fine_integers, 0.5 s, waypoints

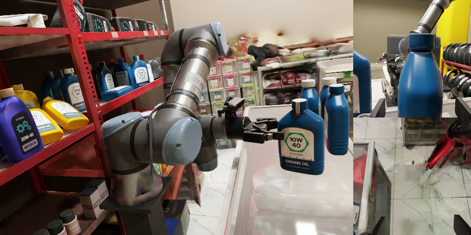R 376 -456 408, 46 -2 -89, -1 -100 2, 87. L 153 -33 116, -25 -97 0, -97 25 2, 88. Camera -551 8 391, 89 36 -28, 32 -93 -16
37604,-45637,40755,30281,-68,7410,8742,15326,-3253,11641,10292,-13031,10069,8760

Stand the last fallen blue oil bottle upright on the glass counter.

37604,-45637,40755,30281,-68,7411,8745,15492,-2682,20511,10266,-13122,10130,8351
